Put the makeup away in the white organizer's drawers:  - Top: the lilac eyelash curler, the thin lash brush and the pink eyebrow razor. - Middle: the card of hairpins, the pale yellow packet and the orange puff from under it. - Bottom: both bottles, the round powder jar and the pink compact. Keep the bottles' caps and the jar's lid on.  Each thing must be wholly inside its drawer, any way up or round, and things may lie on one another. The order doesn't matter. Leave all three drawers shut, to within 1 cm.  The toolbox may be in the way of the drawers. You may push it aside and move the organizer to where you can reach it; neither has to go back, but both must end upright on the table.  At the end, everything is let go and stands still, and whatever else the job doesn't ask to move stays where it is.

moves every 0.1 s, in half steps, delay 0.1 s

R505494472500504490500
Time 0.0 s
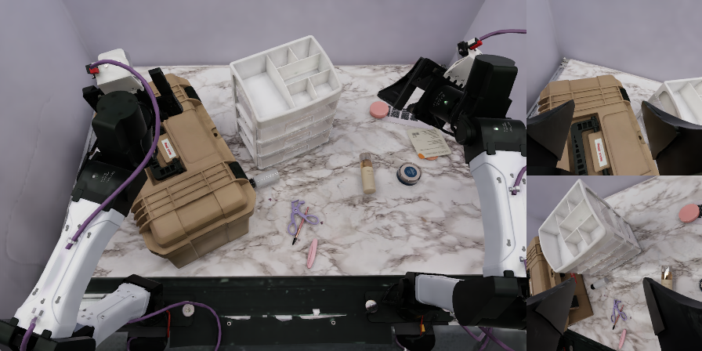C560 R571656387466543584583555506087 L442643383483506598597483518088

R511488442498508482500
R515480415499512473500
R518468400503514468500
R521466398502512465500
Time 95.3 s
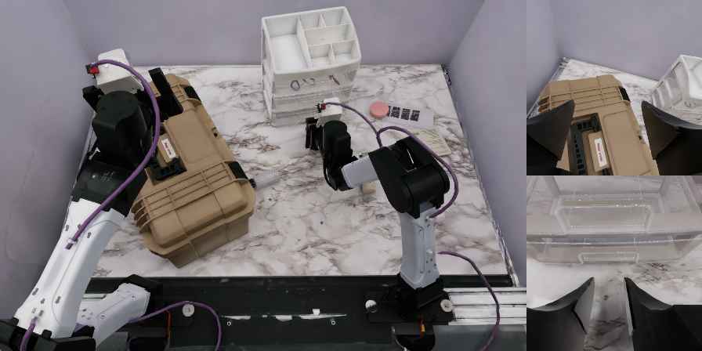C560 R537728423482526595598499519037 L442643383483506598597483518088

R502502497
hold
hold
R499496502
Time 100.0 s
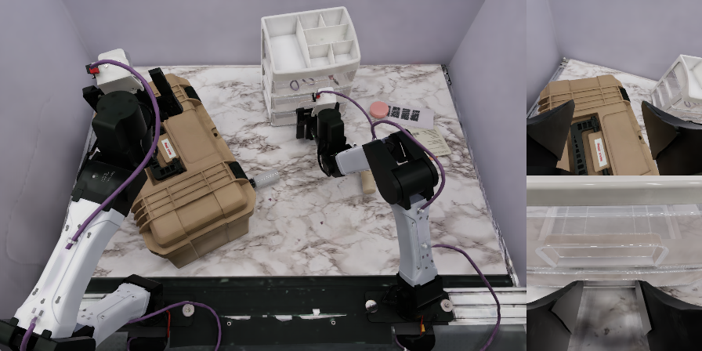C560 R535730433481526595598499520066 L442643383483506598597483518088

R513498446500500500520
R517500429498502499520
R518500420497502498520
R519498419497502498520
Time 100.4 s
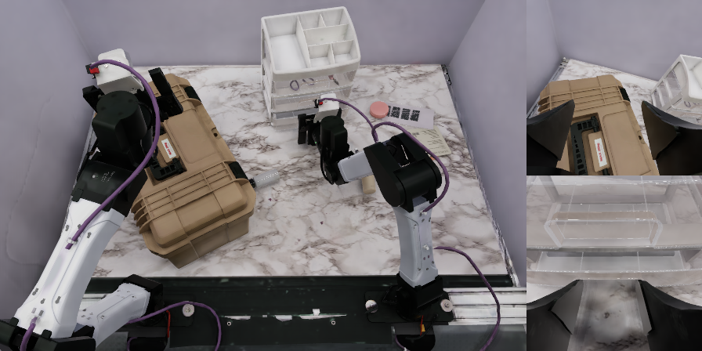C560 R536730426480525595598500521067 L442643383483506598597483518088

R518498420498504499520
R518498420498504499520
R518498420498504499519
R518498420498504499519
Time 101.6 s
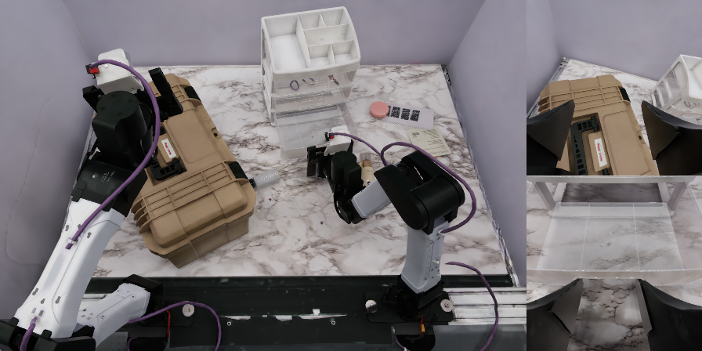C560 R541730402480525595598499521067 L442643383483506598597483518088

R509494470500504500519
R506494473500504500519
R506494477500502500496
R506496477
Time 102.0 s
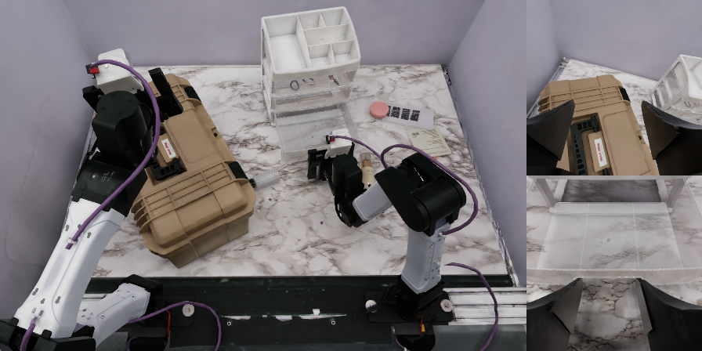C560 R541730400481525595598498520067 L442643383483506598597483518088

R506496473
R506492470
R504488469
R503484468
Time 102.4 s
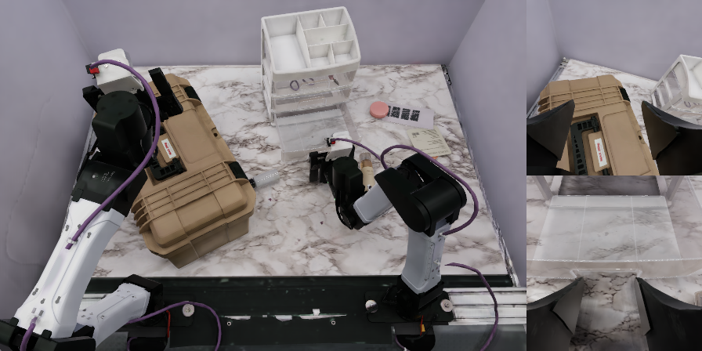C560 R542732398482527594598498520064 L442643383483506598597483518088

R500500500500500500500
R500500500
hold
hold
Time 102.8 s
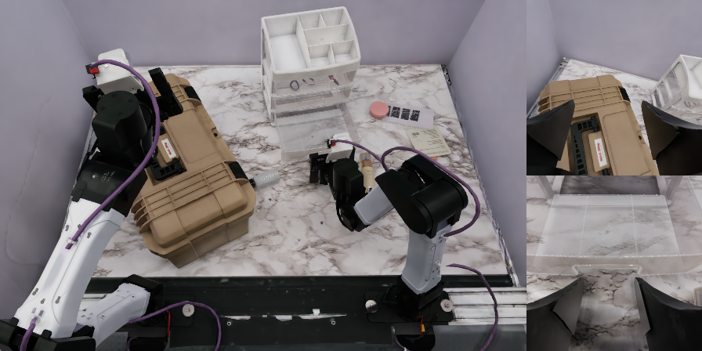C560 R542731397481527595598498520064 L442643383483506598597483518088

R502502497
R502502497
R504486481
R506470463501502503500
R528450449489508502500
R546436440478516504500
R575430447472520502500
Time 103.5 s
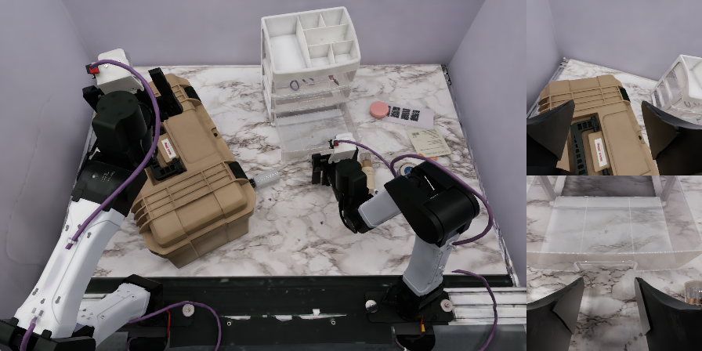C560 R544726394482527595598498519064 L442643383483506598597483518088

R602448451466522501500
R617498457453520494495
R610528464446516494495
R571540467449508496500
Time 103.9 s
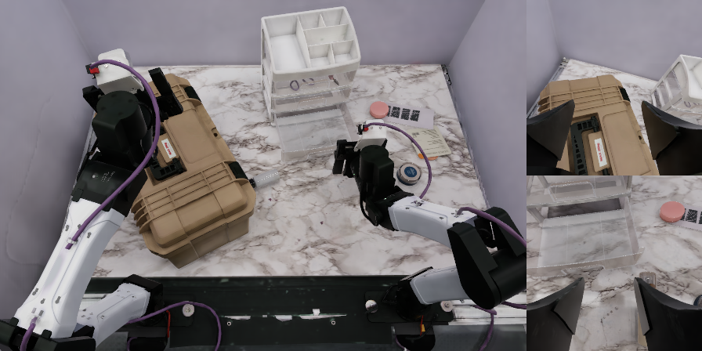C560 R559711391493533594600502506061 L442643383483506598597483518088

R549544468448504498500
R533538469447502500500
R530528477444504500500
R528528480443506502500
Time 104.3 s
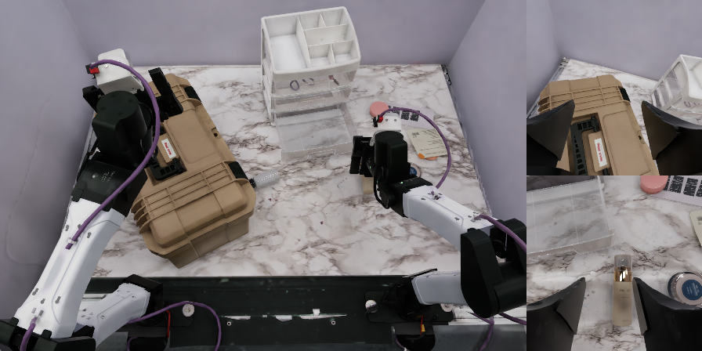C560 R568714389498553585600501501060 L442643383483506598597483518088

R521540473437508500500
R515548464435508499500
R509546462435508499500
R506542463437510500500
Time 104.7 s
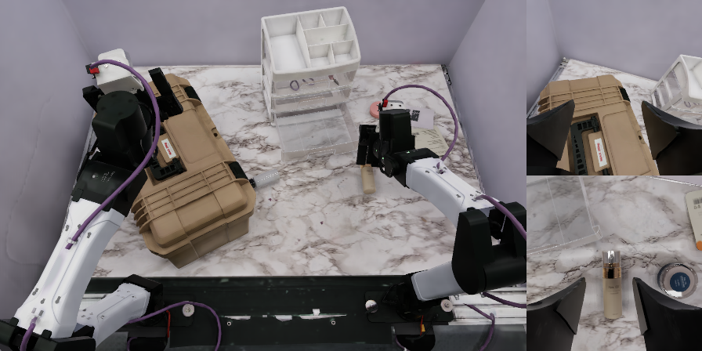C560 R572716391503574568600500497060 L442643383483506598597483518088

R506538463451508500500
R504538462466506501500
R503536461478504500500
R500530471487504501500
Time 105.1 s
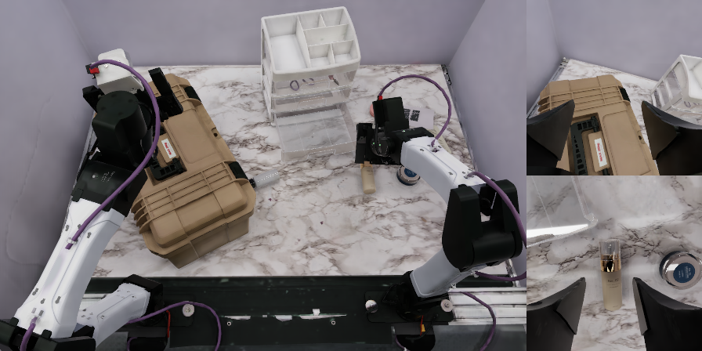C560 R573720390504583555600498495060 L442643383483506598597483518088

R501532477490504500500
R503530478490504500500
R503530478490502500500
R501524481492502502500
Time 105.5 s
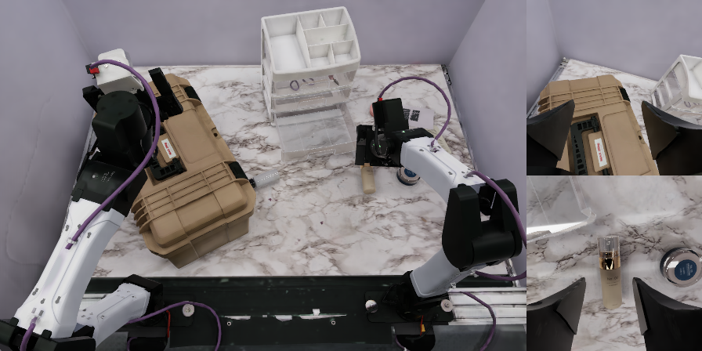C560 R573721389504584554600498495060 L442643383483506598597483518088

R501522481492502502500
R501522481492502502500
R501522481492502502500
R501520484493502500500
R501514488
R500506493
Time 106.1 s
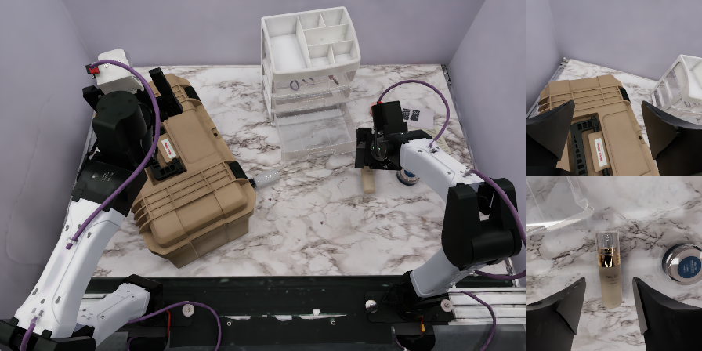C560 R573723387504586551600498494060 L442643383483506598597483518088

hold
hold
hold
R499518497500506500500
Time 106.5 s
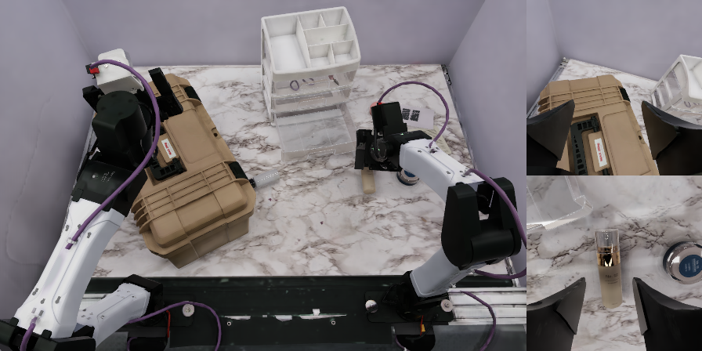C560 R573724387504586551600499493060 L442643383483506598597483518088

R497534493500510500500
R498544496500510500500
R498542503503506499500
R495532514506504499500
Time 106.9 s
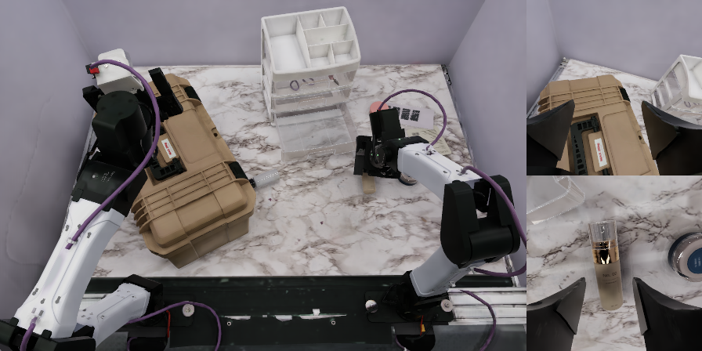C560 R573730384505588547599499490060 L442643383483506598597483518088

R495524518508502498500
R496516519508500498500
R496510517509500497500
R497502515508500496500
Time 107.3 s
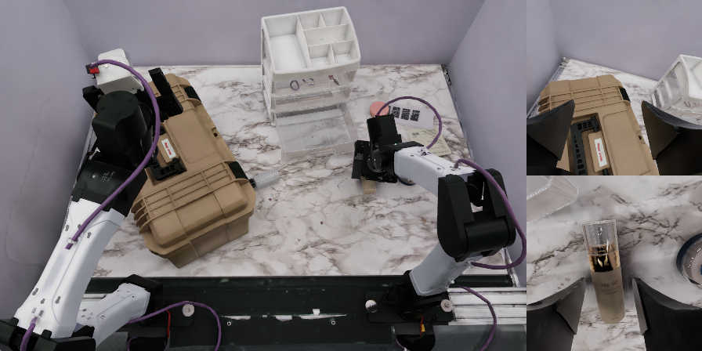C560 R573735384506588547599500489060 L442643383483506598597483518088

R498498513507500497500
R496496512507500497460
R498496511505500496460
R498496511505500496460
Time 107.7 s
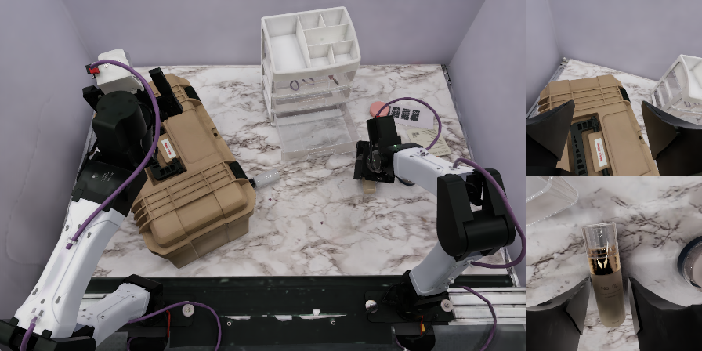C560 R573735385506587548599500488041 L442643383483506598597483518088

R497498508505500496467
R497498508505500496467
R497498508504500498467
R498488506
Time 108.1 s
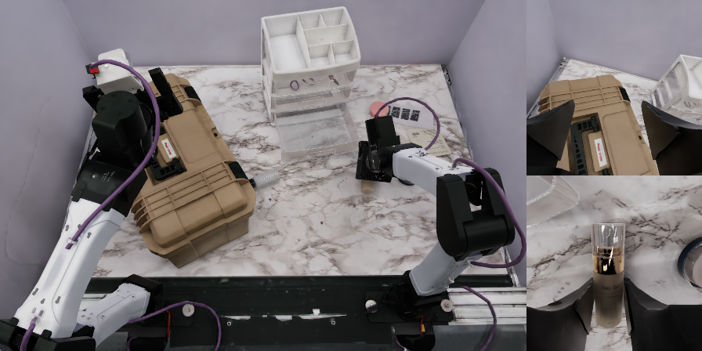C560 R573735385507587550599499489034 L442643383483506598597483518088

R499480504
R499458502
R498434499
R496404492
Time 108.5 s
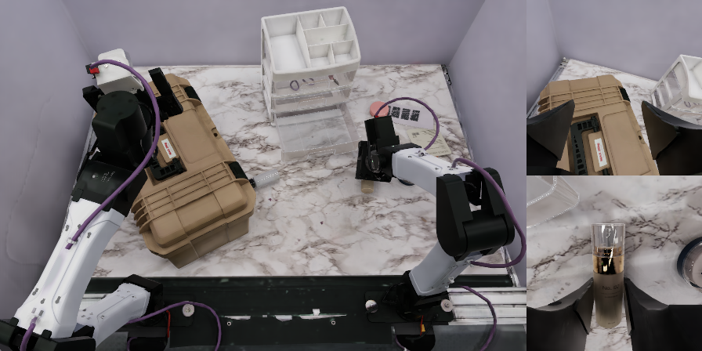C560 R573735385507587549599498488034 L442643383483506598597483518088

R494378491506498502490
R496394492508498503490
R498426492
R501462491
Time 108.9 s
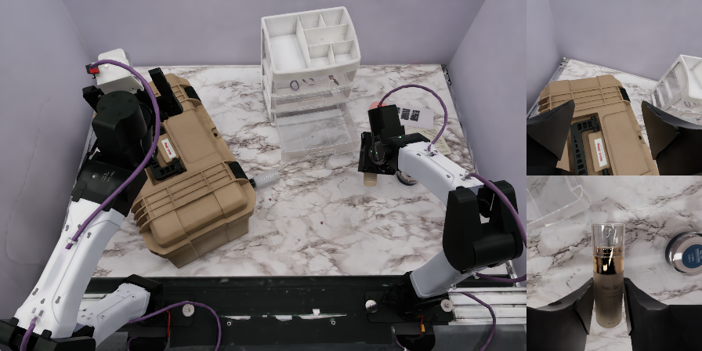C560 R572723384507586551599499489034 L442643383483506598597483518088

R501478491
R499476497
R499474502
R498474506
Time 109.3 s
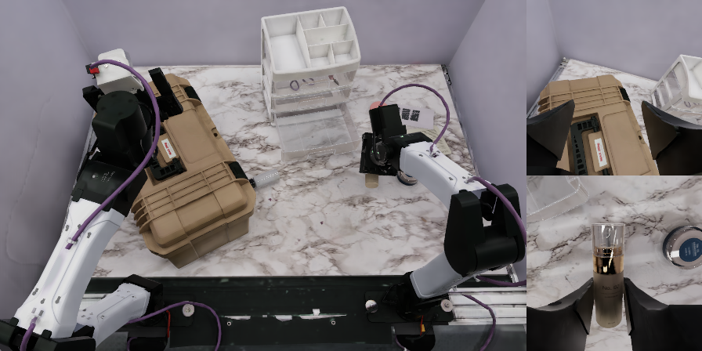C560 R573722382507587548599498489034 L442643383483506598597483518088

R497476508
R498480506
R499490502
hold
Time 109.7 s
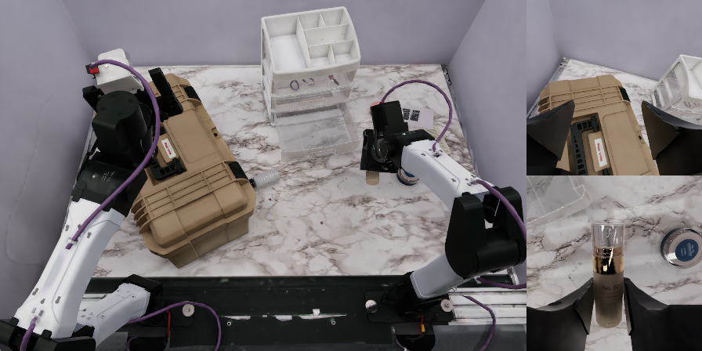C560 R573719383507586550599499489034 L442643383483506598597483518088

hold
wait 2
R485490497503516507490
R474480492506530512490
R457468495511544515490
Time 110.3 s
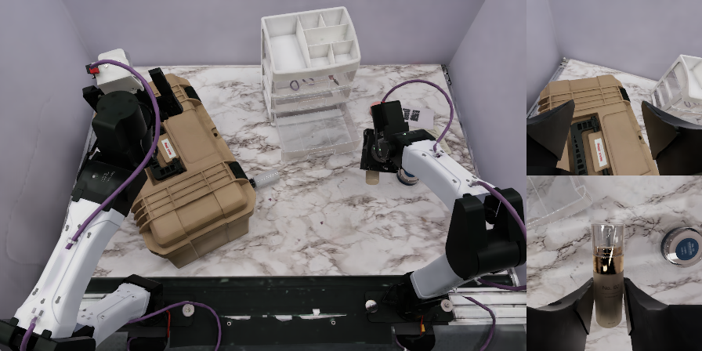C560 R572719383507586550599500487034 L442643383483506598597483518088

R450460499514552515490
R445458516517558514490
R446464526515564513490
R446476540514564512490
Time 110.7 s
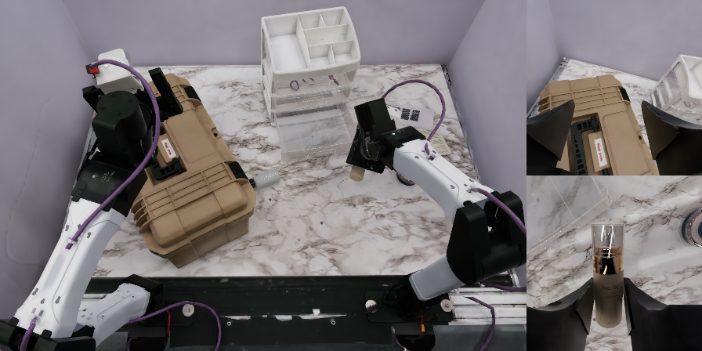C560 R562712383509583555594511469034 L442643383483506598597483518088

R447492549510562510490
R463508540505552503490
R466512542506548502490
R465508547508548503490
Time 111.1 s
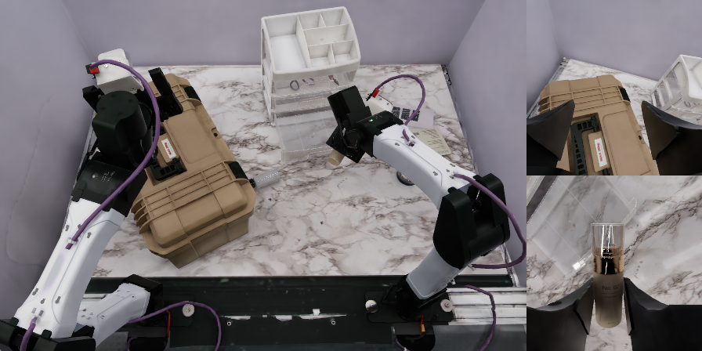C560 R551707391516581557583521448034 L442643383483506598597483518088

R465506551509544501490
R461508556509546501490
R461512556509546501490
R469514552507544500490
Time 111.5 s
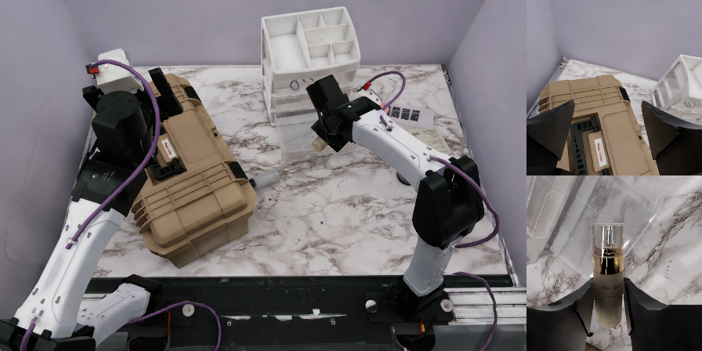C560 R542705401522578558569529434034 L442643383483506598597483518088

R469520552509546501490
R473524554509550501490
R483524542508542498490
R488530538508544498490
